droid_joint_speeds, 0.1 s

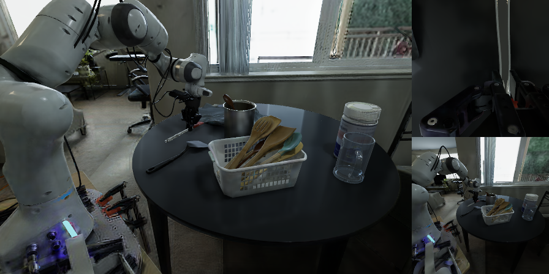R joints 25 51 -6 -78 11 116 17, 619 254 24, -26 0 -97, 1 100 -1, 15. Camera -1 -569 499, 59 67 -46, 74 -68 -3

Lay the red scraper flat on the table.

[0.00, 0.00, 0.00, 0.00, 0.00, 0.00, 0.00, 1.00]
